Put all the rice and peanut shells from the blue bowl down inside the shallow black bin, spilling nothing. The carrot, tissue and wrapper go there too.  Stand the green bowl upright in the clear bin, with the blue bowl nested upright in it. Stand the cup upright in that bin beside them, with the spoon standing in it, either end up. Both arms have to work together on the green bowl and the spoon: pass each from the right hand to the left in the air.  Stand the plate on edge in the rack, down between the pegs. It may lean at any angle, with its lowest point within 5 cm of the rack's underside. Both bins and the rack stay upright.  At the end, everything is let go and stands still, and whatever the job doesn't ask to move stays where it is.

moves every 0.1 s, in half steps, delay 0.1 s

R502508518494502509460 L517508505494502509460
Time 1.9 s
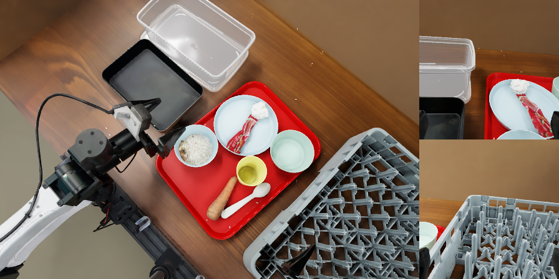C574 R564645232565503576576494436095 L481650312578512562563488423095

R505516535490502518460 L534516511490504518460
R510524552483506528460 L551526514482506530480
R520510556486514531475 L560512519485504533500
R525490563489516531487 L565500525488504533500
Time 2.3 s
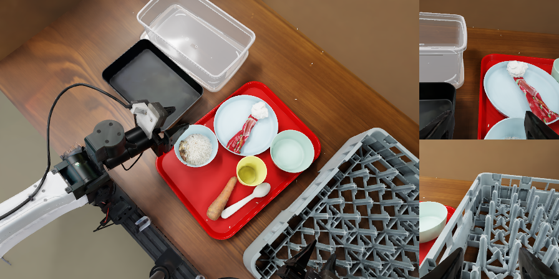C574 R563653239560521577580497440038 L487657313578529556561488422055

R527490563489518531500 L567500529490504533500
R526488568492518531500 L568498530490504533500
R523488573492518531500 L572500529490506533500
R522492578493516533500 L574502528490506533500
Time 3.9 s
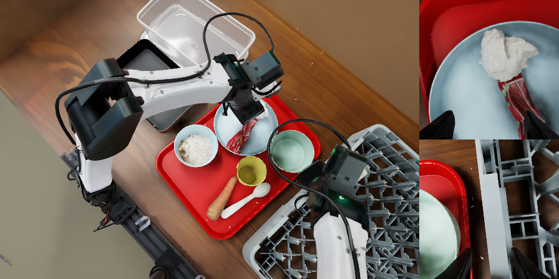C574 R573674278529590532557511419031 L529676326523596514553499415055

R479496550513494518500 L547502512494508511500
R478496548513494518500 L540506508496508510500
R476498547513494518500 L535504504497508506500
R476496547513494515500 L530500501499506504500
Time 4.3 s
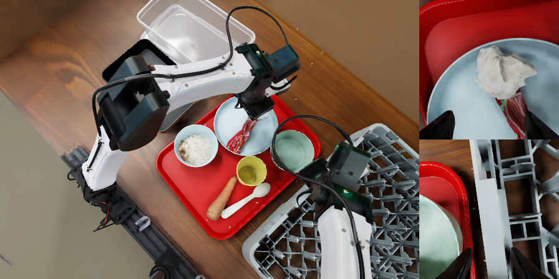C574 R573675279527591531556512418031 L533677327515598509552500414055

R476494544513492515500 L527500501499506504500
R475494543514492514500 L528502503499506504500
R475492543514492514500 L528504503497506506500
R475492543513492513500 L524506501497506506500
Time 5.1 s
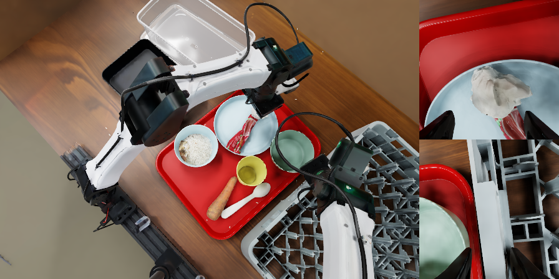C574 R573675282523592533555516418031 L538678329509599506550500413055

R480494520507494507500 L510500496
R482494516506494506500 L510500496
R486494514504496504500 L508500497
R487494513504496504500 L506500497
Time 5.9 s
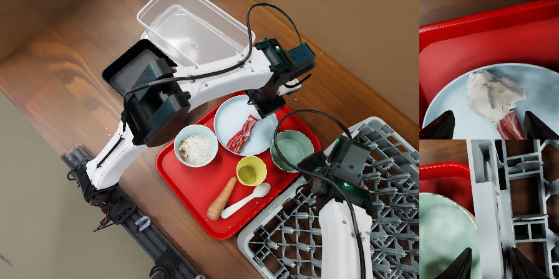C574 R570675284519591536556520420031 L539678329510599506548501412055

R500496500
R501496499
R503496500
R503496500
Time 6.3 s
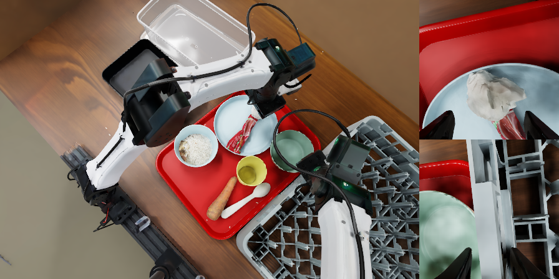C574 R570675285518591537557521420031 L539678329510599506548501412055

R504496499
R504496499
R504496499 L500514500
R504496499 L500528497
R504496499 L497528497
R504496499 L489540492
R504496499 L489542492
R504496499 L487544490
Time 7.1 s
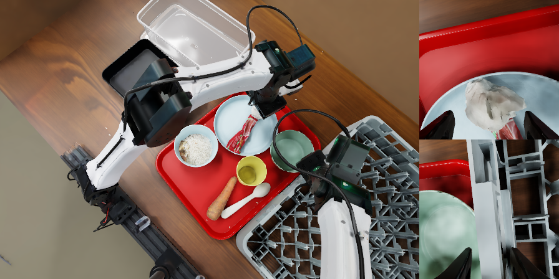C574 R570675285518591537557521420031 L541679329512599507548500412055

R503496497 L487542490
R503496497 L487538490
R503498497 L486532492
R503498497 L486532492
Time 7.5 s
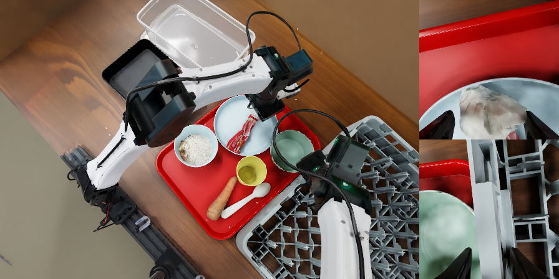C574 R570675285518591537557521420031 L541684329511599507548500412055

R503498497 L487534493
R503498497 L486534492
R503498497 L486530492
L486524492
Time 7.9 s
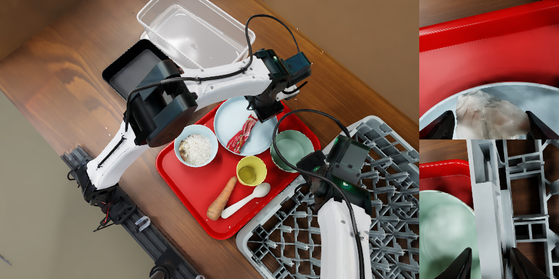C574 R570675285518591537557521420031 L541686328511599507548500412055

L489520492
L489520492
L487520493
L487520493
L490514496
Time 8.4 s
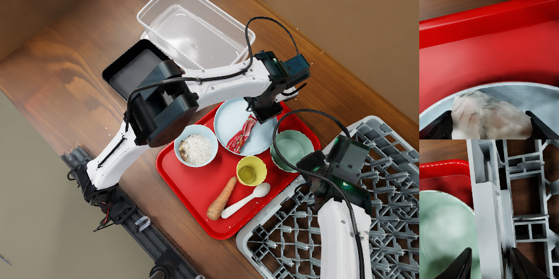C574 R570675285518591537557521420031 L540687328510599506548500412055

L496506499
L497504500
hold
hold
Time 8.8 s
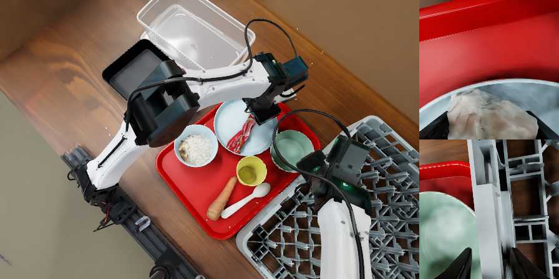C574 R570675285519591537557521420031 L539689327509599506547501412055

hold
R499504496
R499504496
R499504496
R500504497
R500504497
R500502497
R500502497
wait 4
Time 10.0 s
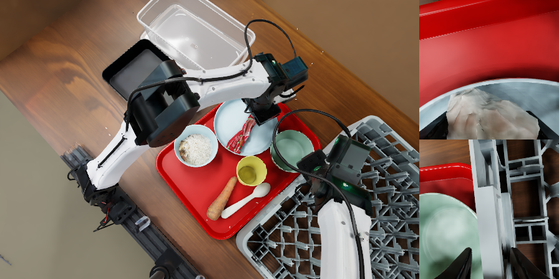C574 R570675285519591538557521420031 L539689327509599505548500412055

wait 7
L500498500499500499495
L500498500499500499495
L501498499499500499495
L501498499500500500495
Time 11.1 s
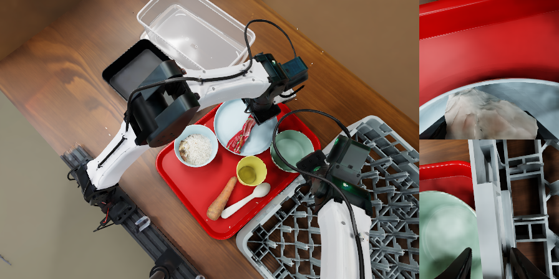C574 R570675285519591537557521420031 L539689327509599505548500412050

L500498500500500500495
L500498500500500500495
L500498500500500500495
L500498500501500499495
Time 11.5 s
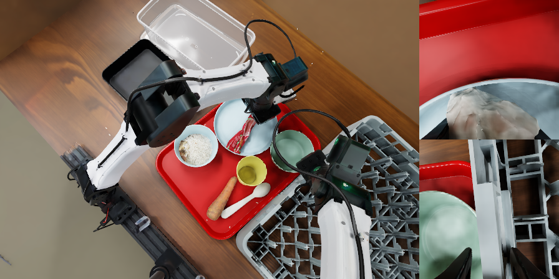C574 R570675285519591537557521420031 L539689327510599505548500412043

L500498500501500499495
L499498501500500500495
L499496501500500500495
L500496500500500500495
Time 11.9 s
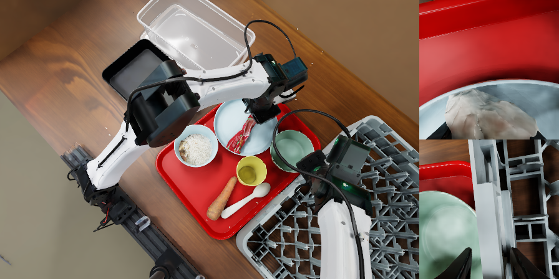C574 R570675285519591537557521420031 L539689327510599505548499412039

L500496500500500500508
R499514504 L500472500
R496528507 L499448499
R494544509 L506430503
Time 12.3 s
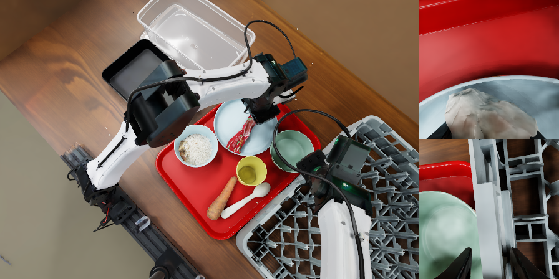C574 R570675285519591538557521420031 L538689326507600503548500412039

R492556509 L520416511507500490500
R484566504494498506500 L524414512507500487500
R479564499492498509500 L521428513507500487500
R474560495490496510500 L521430513507500487500
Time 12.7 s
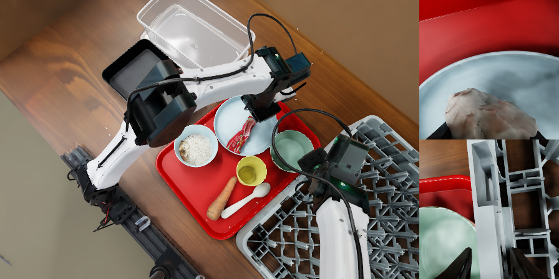C574 R572676287523589540557521420031 L537684326505600502548500412039

R473556493492496511500 L517432511507500487500
R472554495493496510500 L518432510507500487500
R472556495493496510500 L516434510507500487500
R472556495492496511500 L517434511507500487500
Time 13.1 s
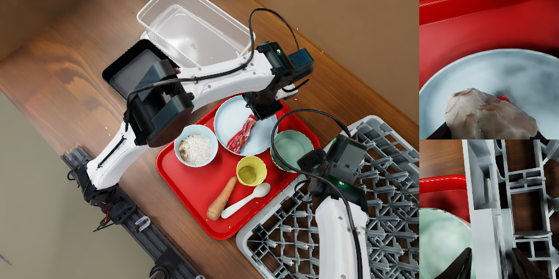C574 R572677288523589540557521420031 L537680326505600502548500412039

R470556493492496511500 L517432511507500487500
R469554495492496511500 L518432510507500487500
R470554493492496511500 L517438508507500487500
R470552493492496511500 L516446510507500487500
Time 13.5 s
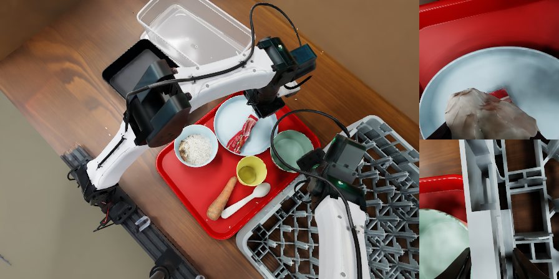C574 R573678288523589540557521420031 L537677326505600502548500412039

R470552493492496511500 L514452508506500489500
R470552493492496511500 L514452508506500489500
R470552493492496511500 L514454508507500487500
R470552493492496511500 L514456508506500489500
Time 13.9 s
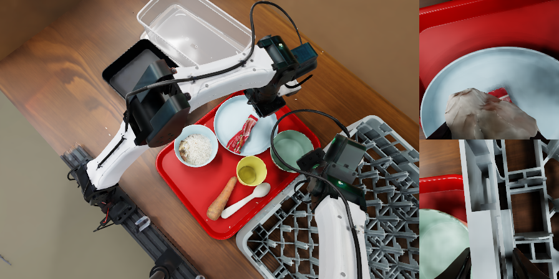C574 R573678288523589540557521420031 L538676326505600502548500412039

R470552493492496511500 L509462506506500491500
R470552493492496511500 L507472504504500493500
R470552493492496511500 L501488501
R470552493492496511500
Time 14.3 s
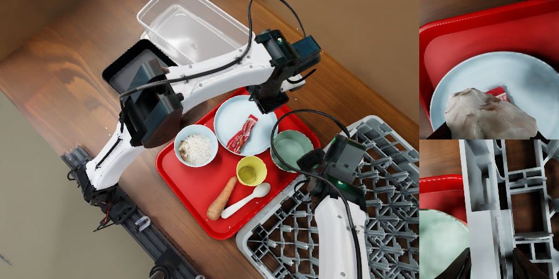C574 R573678288523589540557521420031 L539670327510599505548499412039

R470552493492496511500 L499504499
R470552493492496511500 L500504500
R470552493492496511500 L500504500
R472552495492496511500 L500504500
R470552493492496511500 L500504500
R470552493492496511500 L499504501
R472552495492496511500 L500504500
R472552495492496511500 L500504500
R470552493492496511500 L500504500
R470550493492496511500 L500504500
R470552493492496511500 L500504500
R470552493492496511500
R470552493492496511500
R470552493492496511500
R470552493492496511500
R470552493492496511500
R484528496496498507500
R500502497499500501500
R501500496494496497500 L482498504500498497500
R503498494487492493500 L465492510501494493500
R507492490481488487500 L439482510504490487500
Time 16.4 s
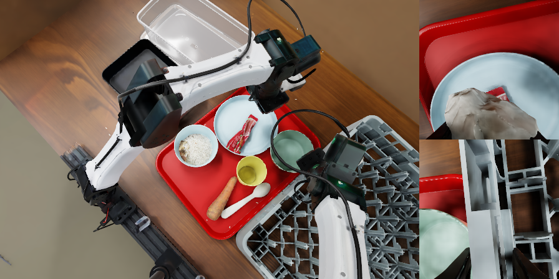C574 R572678288523589540557521420031 L539670327511599505548499412039

R516484496480486480500 L422464519504486482500
R525482491480486478500 L415452523504484479500
R531484486480486475500 L415458521504484479500
R532490476484490479500 L418468515503486480500
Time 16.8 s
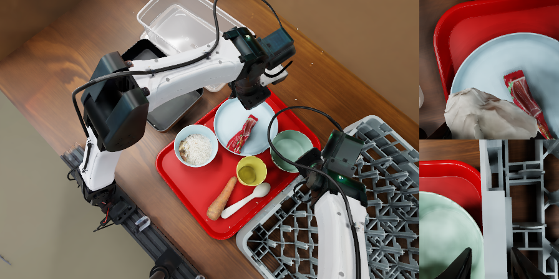C574 R571677286524592532564510424031 L528666330520598510554498416039

R532492470490492485500 L417476511501488482500
R531494463493494487500 L417476514501488482500
R528494454494496492500 L417474514503488480500
R529490450497498492500 L418474512503490480500
